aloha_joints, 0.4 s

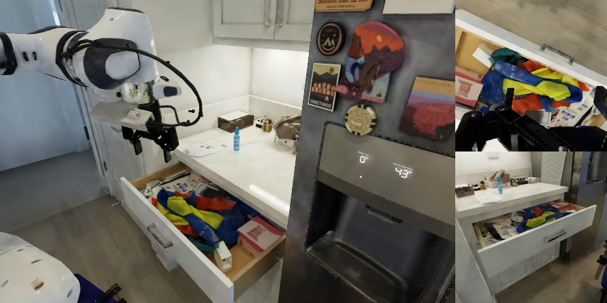R joints 2 -44 -4 -140 2 103 -9, 353 2 264, 12 8 -99, -13 99 6, 86. Camera -82 -460 581, 79 43 -45, 48 -88 0
[0.039, -0.761, -0.062, -2.440, 0.031, 1.804, -0.163, 0.99]

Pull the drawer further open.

[0.051, -0.683, -0.005, -2.452, 0.056, 1.888, -0.095, 0.49]
